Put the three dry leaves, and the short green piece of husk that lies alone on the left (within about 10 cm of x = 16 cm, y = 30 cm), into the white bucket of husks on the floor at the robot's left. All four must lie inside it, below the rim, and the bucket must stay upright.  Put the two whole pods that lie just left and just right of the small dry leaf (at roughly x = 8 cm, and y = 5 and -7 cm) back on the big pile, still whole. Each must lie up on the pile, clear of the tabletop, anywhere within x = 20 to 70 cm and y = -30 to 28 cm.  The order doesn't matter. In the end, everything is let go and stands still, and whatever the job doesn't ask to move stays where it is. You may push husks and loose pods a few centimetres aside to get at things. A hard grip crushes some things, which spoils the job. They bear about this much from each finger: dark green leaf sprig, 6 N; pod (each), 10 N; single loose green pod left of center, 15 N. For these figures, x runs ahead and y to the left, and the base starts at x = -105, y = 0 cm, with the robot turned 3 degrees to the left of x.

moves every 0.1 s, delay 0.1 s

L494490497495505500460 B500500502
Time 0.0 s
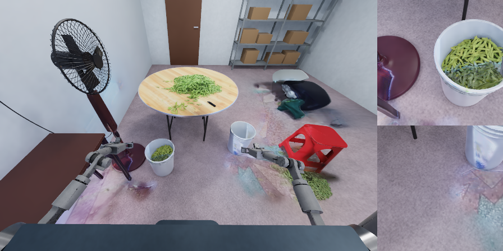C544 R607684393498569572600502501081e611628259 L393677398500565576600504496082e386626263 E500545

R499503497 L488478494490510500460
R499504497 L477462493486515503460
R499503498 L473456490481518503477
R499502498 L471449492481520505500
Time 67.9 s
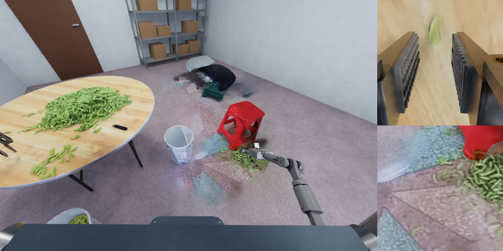C543 R606684389497569572600502502081e612627256 L278636340500600500554500584022e323565284 E500545

L501511499
L500505499
L500502500
hold
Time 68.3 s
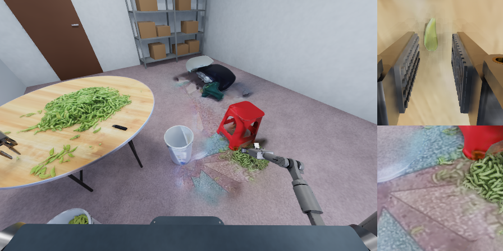C543 R606684389497569572600502502081e612627256 L278640340500600500554500584022e324567285 E500545

hold
L498506499500503500500
L496511498500506500500
L498511499500503500500
L500510500
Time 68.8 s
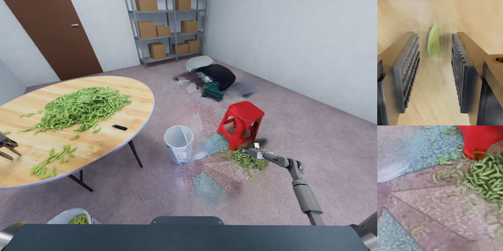C543 R606684389497569572600502502081e612627256 L277643340500600500558500581022e324568285 E500545

L500508500
L500506499
L500503500500500500487
L500501500500500500487
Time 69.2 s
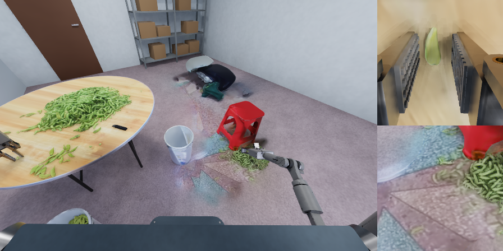C543 R606684389497569572600502502081e612627256 L277646340500600500558500581021e324569285 E500545

L500500500500500500490
hold
hold
hold
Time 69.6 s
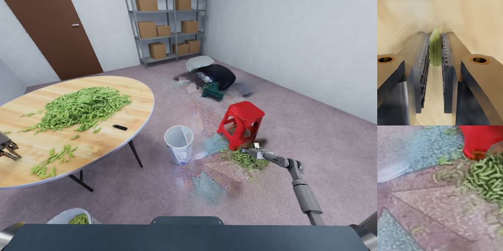C543 R606684389497569572600502502081e612627256 L276646340500600500558500581009e324568285 E500545

L500493500
L500487500
L499479500
L499473500
L499475501
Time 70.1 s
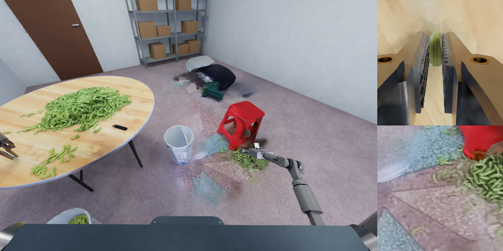C543 R606684389497569572600502502081e612627256 L277639339500600498558501581009e323566285 E500545

L500478501
L500488501
L499497501
hold
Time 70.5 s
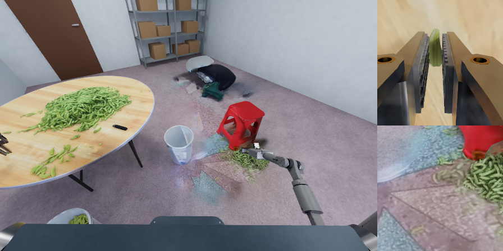C543 R606684389497569572600502502081e612627256 L277633339500600499558501581009e322564284 E500545

hold
L505492493499501500500
L510485486499502499500
L519491470499502498500
L528497456498502497500
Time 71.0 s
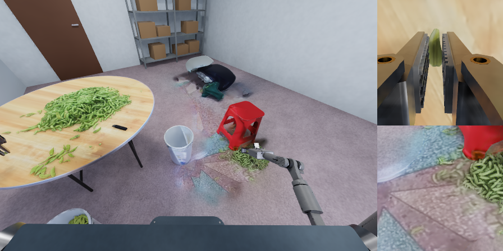C543 R606684389497569572600502502081e612627256 L282628334502600499560500580009e321566277 E500545

L532501446496503497500
L533502445497504497500
L534503445497503497500
L534502445497503497500
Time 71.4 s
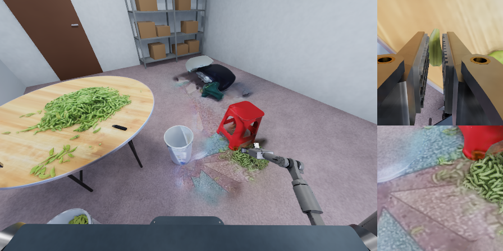C544 R606684389497569572600502503081e612627256 L297628312506600494563501577009e320573256 E500545

L535506446497503497500
L535510446497503497500
L533521450497503497500
L532529453497503497500
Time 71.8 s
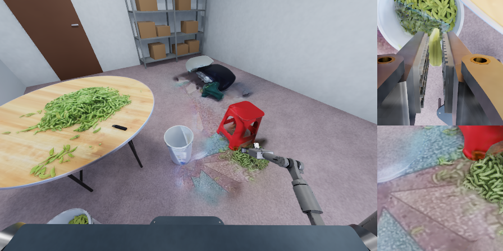C544 R606684389497569572600502503081e612627256 L312633291511599490567500574009e325582237 E500545

L529541460499500499500
L524549467502498502500
L520556475503498503500
L515560482503497503500
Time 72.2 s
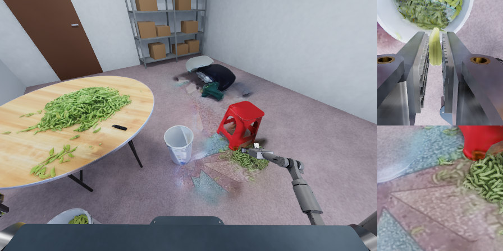C544 R606684389497569572600502503081e612627256 L322652278508599493567500575009e338592220 E500545

L512563488503497503500
L510563491502498504500
L510564492502498503500
L510563493503497503500
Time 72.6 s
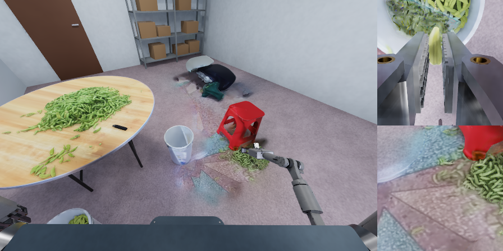C544 R606684389497569572600502503081e612627256 L325679276502600498564500577009e353602211 E500545

L510563492503497504500
L510564493503498503500
L510564493502497503500
L509563494502497504500
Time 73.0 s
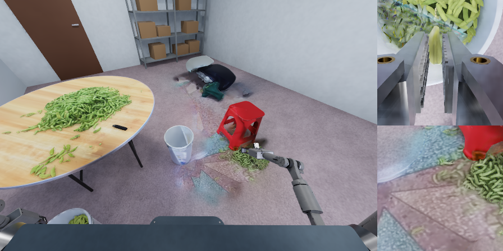C544 R606684389497569572600502503081e612627256 L327702273496600502561501579009e366608208 E500545

L510562495503498503500
L508560494503498503500
L506552495502498503500
L505545496502498502500
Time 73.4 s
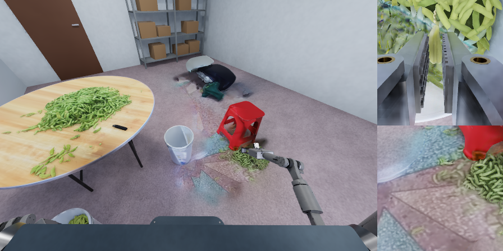C544 R606684389497569572600502503081e612627256 L330730271490599506559501581009e376615212 E500545

L503541497502498502500e502507513
L502540496501498503500e500506515
L501540497501499503500
L501541499502499502500
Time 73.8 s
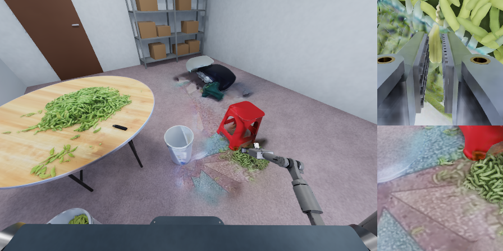C543 R606684389497569572600502503081e612627256 L330747269485599509556501583009e378618218 E500545

L500536499502499502500
L500531498501499502500
L501517500
L501504501
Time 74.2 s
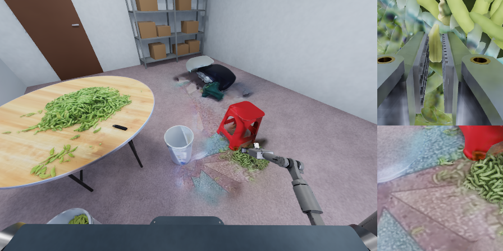C543 R606684389497569572600502503081e612627256 L331759268483598510555501583009e379621226 E500545

hold
hold
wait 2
L500500500500500500519
L500500500500500500519
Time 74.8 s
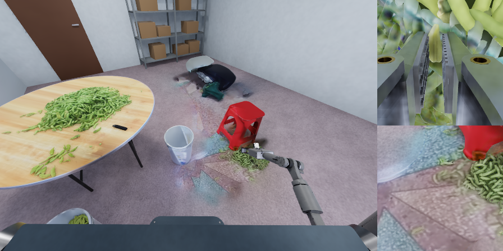C543 R606684389497569572600502503081e612627256 L331760268483598510555501583011e379622227 E500545

L500501500500500500515
hold
hold
hold
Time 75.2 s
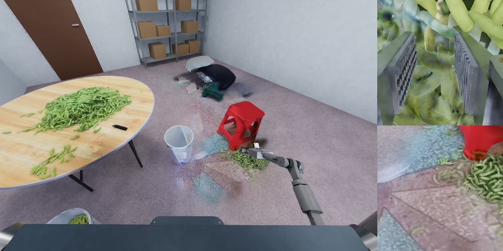C543 R606684389497569572600502503081e612627256 L331760268483598511555500583026e379621227 E500545

hold
L500488501
L500475501
L500463501
L501457499
L501454501
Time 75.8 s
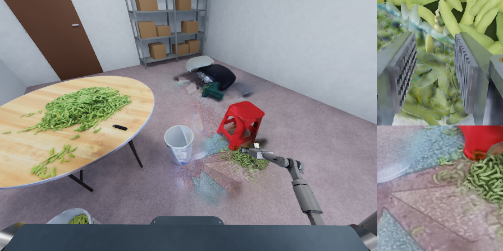C543 R606684389497569572600502503081e612627256 L330747270483598511555501583026e380619218 E500545

L501453500e492482469
L500453501e487481471
L499453499
L499461501
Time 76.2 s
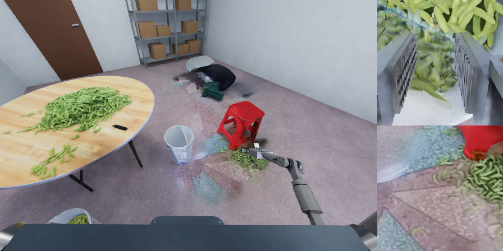C544 R606684389497569572600502503081e612627256 L331725271483598511555501584026e378612206 E500545

L500469501
L500484500e491491492
L500496500e492494496
hold
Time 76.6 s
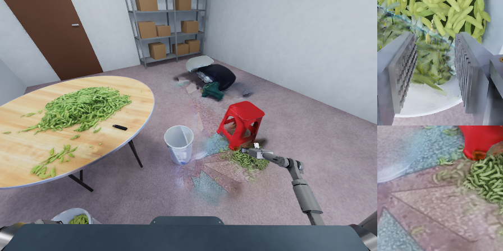C544 R606684389497569572600502503081e612627256 L331717272483598511555500584026e376608201 E500545

hold
hold
hold
hold
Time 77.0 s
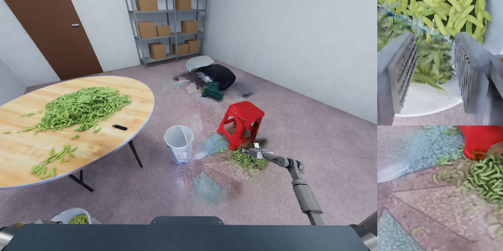C544 R606684389497569572600502503081e612627256 L331717271483598511555500583026e376608201 E500545

hold
hold
hold
hold
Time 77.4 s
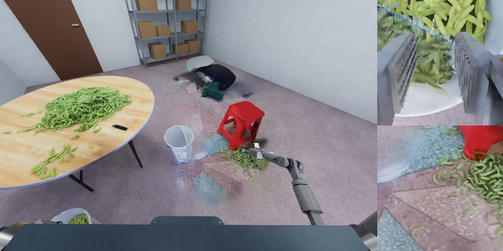C544 R606684389497569572600502503081e612627256 L331717271483598511555500583026e376608201 E500545

hold
hold
hold
hold
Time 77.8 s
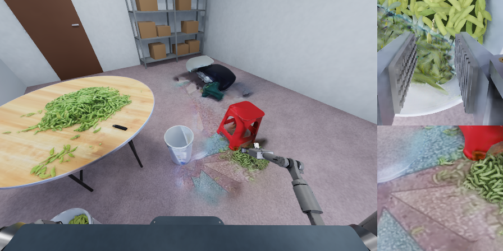C544 R606684389497569572600502503081e612627256 L331717271483598511555500583026e376608201 E500545

done
